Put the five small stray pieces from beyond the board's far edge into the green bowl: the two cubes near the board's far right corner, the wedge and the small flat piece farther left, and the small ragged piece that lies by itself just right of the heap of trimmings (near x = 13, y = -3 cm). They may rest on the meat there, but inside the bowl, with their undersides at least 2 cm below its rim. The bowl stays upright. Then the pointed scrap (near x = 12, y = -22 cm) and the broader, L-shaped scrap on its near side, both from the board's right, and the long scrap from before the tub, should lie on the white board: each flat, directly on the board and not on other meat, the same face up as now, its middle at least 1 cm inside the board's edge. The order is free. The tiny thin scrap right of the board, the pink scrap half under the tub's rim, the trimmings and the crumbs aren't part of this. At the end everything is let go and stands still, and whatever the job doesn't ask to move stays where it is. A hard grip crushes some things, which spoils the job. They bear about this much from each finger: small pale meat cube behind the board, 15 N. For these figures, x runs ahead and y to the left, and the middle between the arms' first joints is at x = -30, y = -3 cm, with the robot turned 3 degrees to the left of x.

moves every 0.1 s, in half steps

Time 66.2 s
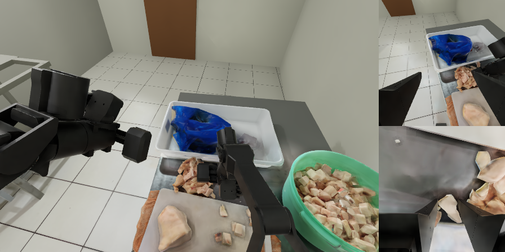C545 R527651331503596527400502503033 L463580325533563570591498458086

R500500500500500500495
R500500500500500500495
R502500501502500501495
R500500500500500500495
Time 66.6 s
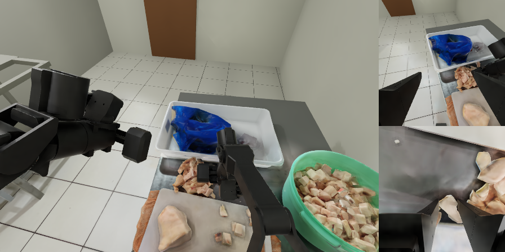C545 R527651331503596527400502503029 L463580325533563570591498458086

R500500500500500500495
R502500501500500500495
R500502500500500500495
R500498500500500500495
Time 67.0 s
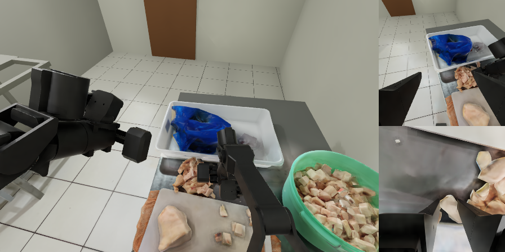C545 R527651331503596527400502503026 L463580325533563570591498458086

R498500499500500500508
R504490490
R504478482
R504466458500502500500
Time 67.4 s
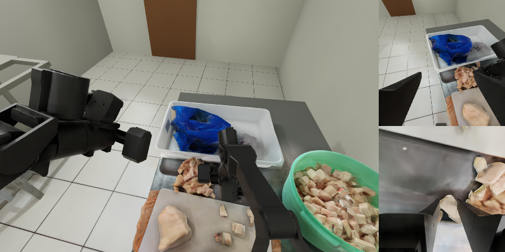C545 R528648328503596527400502503026 L463580325533563570591498458086

R506460440500506500500
R493468423499508502500
R478478416501508503500
R453488412502502501500
